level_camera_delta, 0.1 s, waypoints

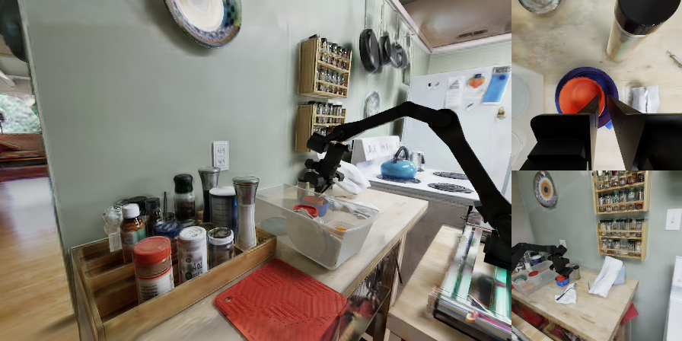R 241 249 783, -23 95 20, 76 5 65, 12. Camera 317, 0 20 98, 100 -1 0

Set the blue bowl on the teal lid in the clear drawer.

R500495500500500500501
